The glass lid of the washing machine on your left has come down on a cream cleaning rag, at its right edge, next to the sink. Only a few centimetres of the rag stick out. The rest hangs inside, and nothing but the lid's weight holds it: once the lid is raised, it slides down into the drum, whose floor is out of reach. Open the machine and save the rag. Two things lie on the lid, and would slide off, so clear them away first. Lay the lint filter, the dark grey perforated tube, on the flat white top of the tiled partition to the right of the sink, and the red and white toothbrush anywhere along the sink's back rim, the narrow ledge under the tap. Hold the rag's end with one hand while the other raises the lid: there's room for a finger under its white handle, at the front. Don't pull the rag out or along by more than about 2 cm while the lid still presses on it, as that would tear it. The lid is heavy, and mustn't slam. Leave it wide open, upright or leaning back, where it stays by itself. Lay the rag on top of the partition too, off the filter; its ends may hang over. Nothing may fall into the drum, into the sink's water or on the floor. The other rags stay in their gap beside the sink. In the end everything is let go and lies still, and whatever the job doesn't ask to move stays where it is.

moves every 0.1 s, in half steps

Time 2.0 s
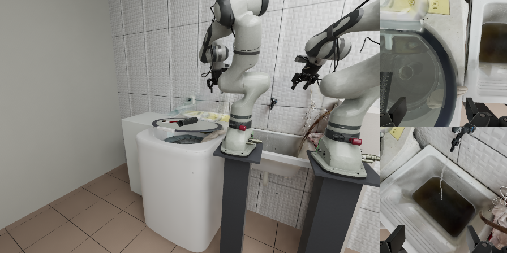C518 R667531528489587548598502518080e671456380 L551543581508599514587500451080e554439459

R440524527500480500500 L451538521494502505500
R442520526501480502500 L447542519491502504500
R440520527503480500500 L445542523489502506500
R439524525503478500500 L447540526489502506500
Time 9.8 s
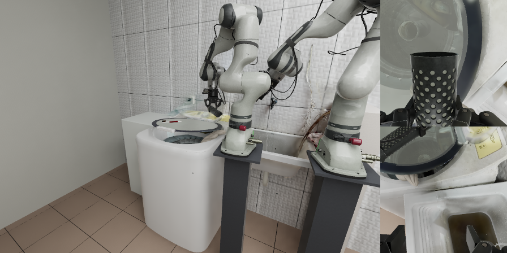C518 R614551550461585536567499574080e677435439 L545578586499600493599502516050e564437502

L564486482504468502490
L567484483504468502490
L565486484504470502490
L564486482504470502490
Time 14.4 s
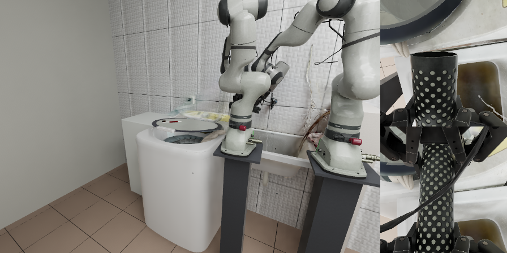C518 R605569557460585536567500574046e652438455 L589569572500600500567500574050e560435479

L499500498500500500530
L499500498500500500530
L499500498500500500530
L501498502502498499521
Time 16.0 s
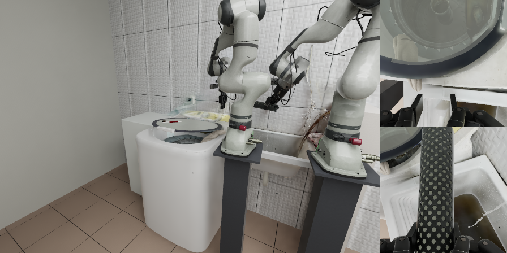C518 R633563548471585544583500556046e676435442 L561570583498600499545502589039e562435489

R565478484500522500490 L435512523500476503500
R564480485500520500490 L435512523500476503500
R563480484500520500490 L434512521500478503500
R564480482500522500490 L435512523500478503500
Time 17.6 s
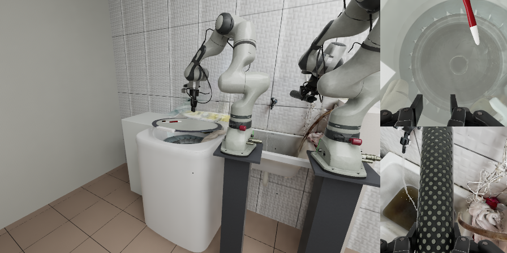C518 R689547538504584553600500493046e657440406 L504580598493599492477506597040e562446522

R567480486500520500490 L433510524500476503500
R565480487497520500490 L432510523498478504500
R565480487498522501490 L434512521498478504500
R565480487499522498490 L431512524498476504500
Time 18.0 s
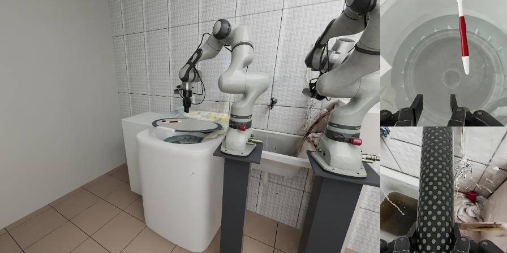C518 R704543535512585552597500477046e651441406 L490582602493599490460506591040e559452531

R562480486499520498490 L434518521500480503500
R558482487500520500490 L439520518498484501500
R562480486500520500490 L447532516500488500500
R565484484499520498490e472500526 L450538517500492500500
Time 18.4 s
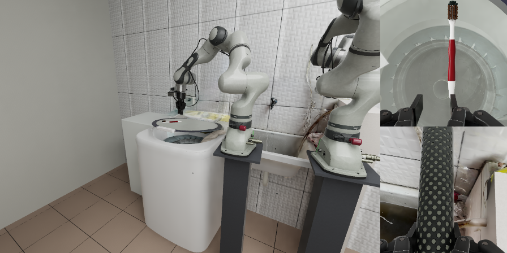C518 R717539532520584550593500463046e647441409 L478587605493599489450506586040e554460539

R565488480497518500490e477498527 L461540511
R562492479498516501490 L467536509
R560496473500512500490 L482522509
R561500468500508500490 L486514508
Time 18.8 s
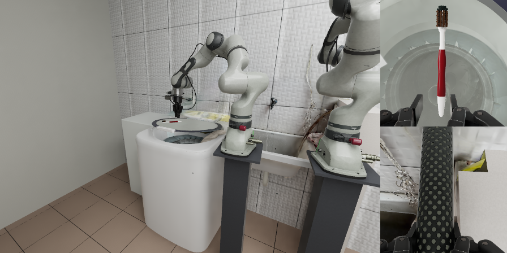C518 R730537527525585547588500453045e645441414 L472593606493599488449507586040e550466543

R560502463500506500490 L495506506
R561504465500506500490 L496504505
R558504464500506500490 L498502504
R552506469500506500490 L495502504
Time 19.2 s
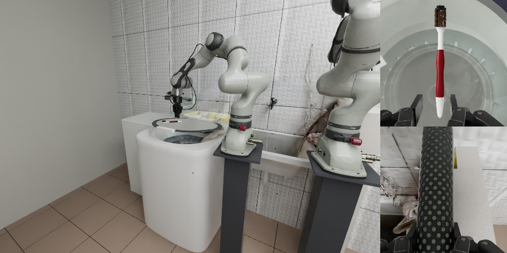C518 R741538520527585546586500449046e647440416 L472594606493599489449507586040e550466543

R533504481 L497502502
R523508488 L498502504
R523514488500502500490
R520512487
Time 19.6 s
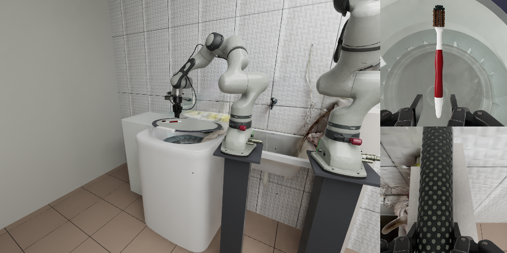C518 R747540516528585545585500447046e650438417 L472594607493599489449506586040e550466544

R512514496
R504516499
R508520497
R506514498
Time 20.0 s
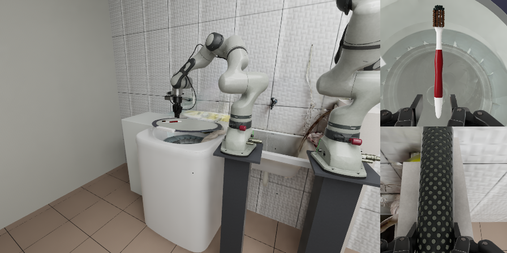C518 R750544515528585544584500447045e654437419 L472594607493599489449506586040e550467544

R501508502
R501510502e503498510
R502516499e508496514
R503514500
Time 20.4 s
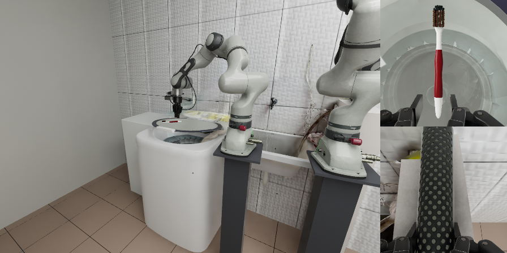C518 R750546514528585545585500447045e655437421 L472594607493599489449506586040e550467544

R501510502
R500508500
R499506498
R499506498
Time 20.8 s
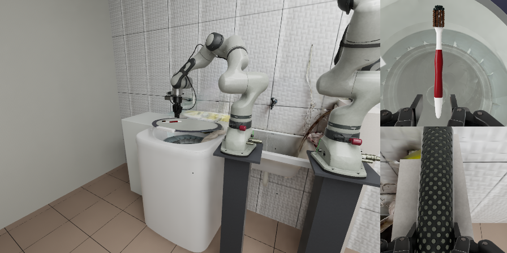C518 R750546515528585545585500447046e656436421 L472594607493599489449506586040e550467544

R499506498
R499506498
R499506498
R499506498
R499506498
R499506498
R499506498500502500527 L492506496
R499506498500502500527 L486510491
R496506498499500498527 L478520487500502500500
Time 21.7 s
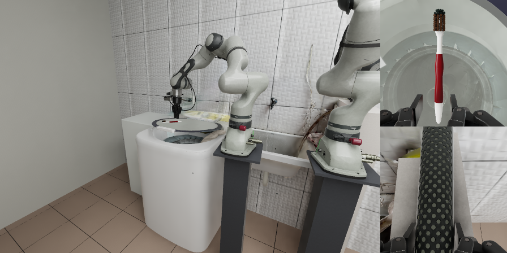C518 R750547514528585545584500446056e656436421 L470595605493599488449506586040e549467544

R498500501499500498520 L477520489
R500496503500500500511 L481520491500504500500
L490512497
L494510499
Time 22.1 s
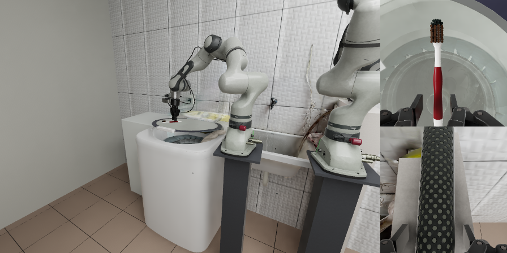C518 R750547515529585545584500446072e656436422 L467599603492599488451506587040e547470545

L494510499
L492514496
L492514496
L496508501
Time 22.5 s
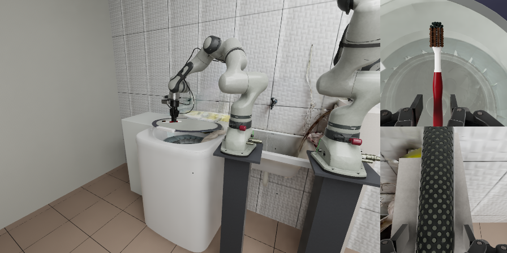C518 R750547515529585544584500446072e656436422 L465601602492599488451506587040e546471546

L496506501
L497508500
L497508500500500497460
L498504501502500499460
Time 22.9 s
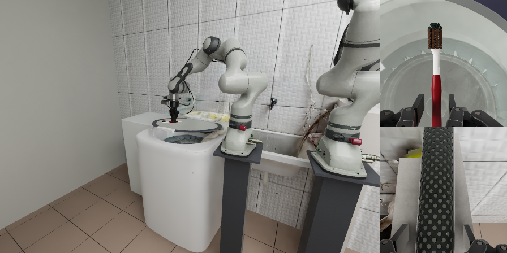C518 R750547515529585544584500446072e656436422 L465602602492599489451506587031e546471546

Re492500509 L500500500500500500464
Re492500509 L503502498499500498474
L503502498499500498484
L503502498499500498488
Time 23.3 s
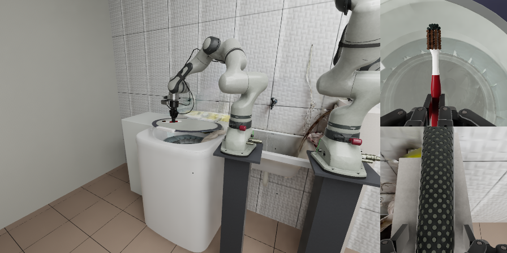C518 R750547515529585544584500446072e655436423 L465602602493599489451506587012e545471546

L502502499500502500488
L502502499500502500488
hold
hold
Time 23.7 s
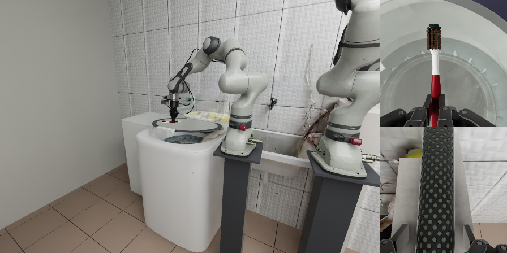C518 R750547515528585544584500446072e655436423 L465602602492599489451506587012e546471546

hold
R500496497 L502494499
R499490496 L503484500
R495474494 L510468503
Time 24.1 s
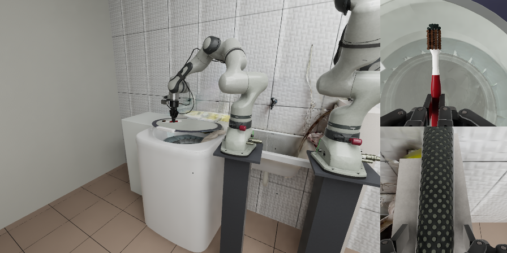C518 R750546514529585545584500446072e653437422 L465601602493599489451506587012e546470545

R494464492 L514456505
R488456487 L530456503502504499490
R482454486497502502500 L540462500504508499490
R469460485494506505492 L556476498504512499490
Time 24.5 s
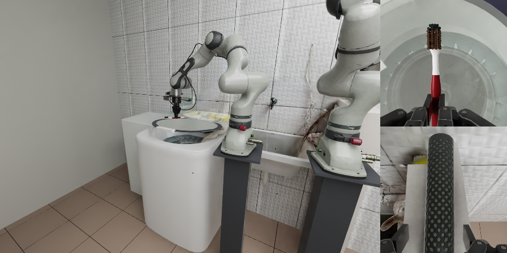C518 R747537512528585544584500446071e643440418 L472593603493599491455506589012e550464541

R460468487492508506492 L562486496506514501490
R447484489490510510494 L568498497507514500490
R438490491488512511500 L568498497507514500490
R436494490486514511500 L568498497506514498490
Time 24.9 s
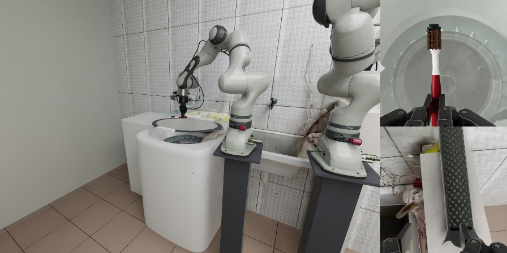C518 R737534511524590537580503441064e632445415 L484593602493600495463503593012e555458537

R437496492487514510500 L569496499506514498490
R436498490487514512500 L569498499507514500490
R434498491487514512500 L569498496507514500490
R434494491486514511500 L569498496509514498490
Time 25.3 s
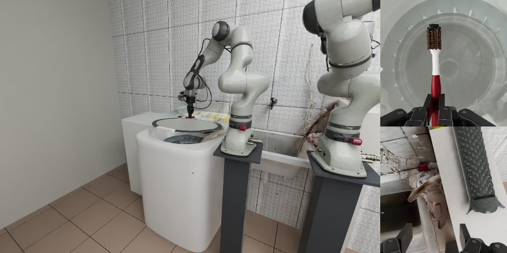C518 R721533509519595525573503432064e623452413 L501593602494600500475499597012e559452531

R435496493486514511500 L568496497508514497490
R434496491487514512500 L568496497508514497490
R432496493487514512500 L569498499506514498490
R432494493487514512500 L570498501507514500490
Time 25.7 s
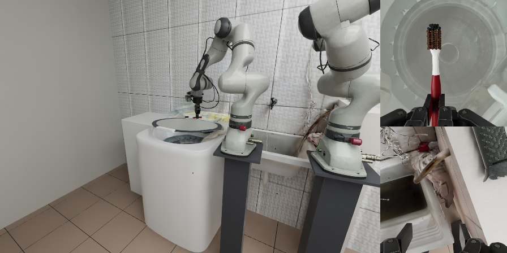C518 R707533508512598513565502424064e619455411 L516593601496600504486495599012e562448526

R434496494488514511500 L569498499507514500490
R435496496488512511500 L569498499509514498490
R434498494488512511500 L570498498508512497490
R445498496490512510500 L569498499508512497490
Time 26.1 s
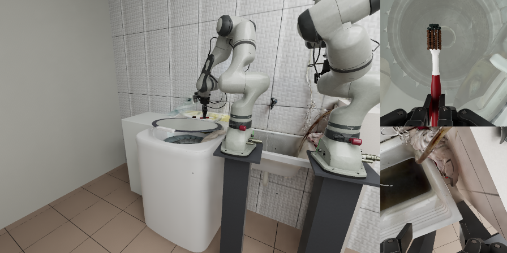C518 R694532507504600504558501418064e618457410 L531594601498600509496491599012e565445522

R459496495493510508500 L570496501508514497490
R475498496495506506500 L569498499509514498490
R480498497495504504500 L570498498507514500490
R490500500e494504505 L570498498507514500490
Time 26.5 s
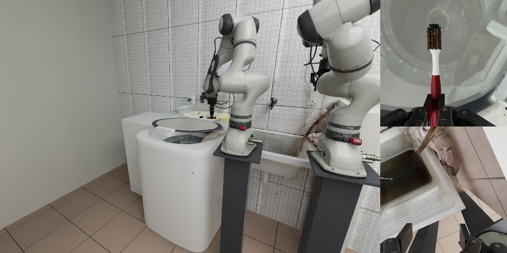C518 R688532506500600500555500416064e617457410 L546594600500599514506486599012e568444519

Re494504505 L570496501508514497490
L567498500508514497490
L569498499508514497490
L569498499506514498490
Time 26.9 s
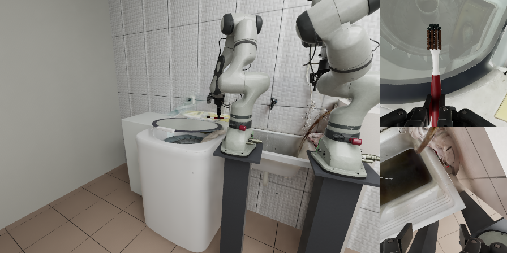C518 R688532506500600500554500416064e617457411 L560594600504598518517482597012e571443518

L569498499506514498490
L569498499508512497490
L570498501509512498490
L569498499509514498490
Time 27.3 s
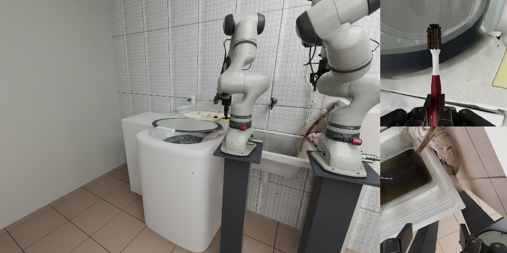C518 R688532506500600500554500416064e617458411 L573595599507598521525478594012e573443517

L569496499506514498490
L567498500506514498490
L567498500506514498490
L570500501508514497490
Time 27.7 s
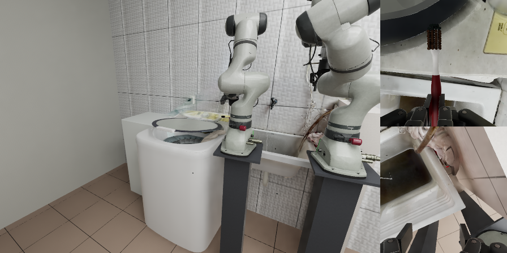C518 R688532506500600500554500416064e617458411 L588595598511597524535474590012e576443517

L568502502508512497490
L567500503509512498490
L568500502507514500490
L568502505506514498490
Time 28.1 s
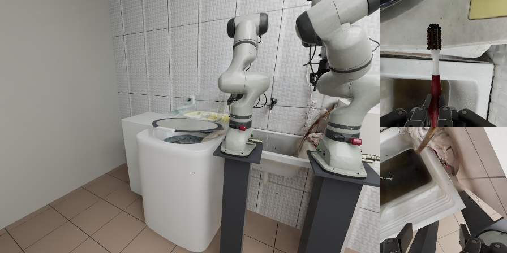C518 R688532506500600500554500416064e617458411 L603595597515595527544469584012e579444519

L566504509508512497490
L562512516508508497490
L558518522508506497490
L554526532509504496490
